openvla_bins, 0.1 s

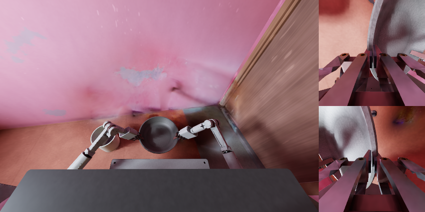R 125 251 840, -47 48 75, 85 48 22, 5. L -135 254 836, 47 47 75, 84 -49 -23, 3. Base. Camera 1085, -1 -64 -77

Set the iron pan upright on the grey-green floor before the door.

130 128 128 128 129 130 0 127 128 128 128 127 127 0 128 128 128
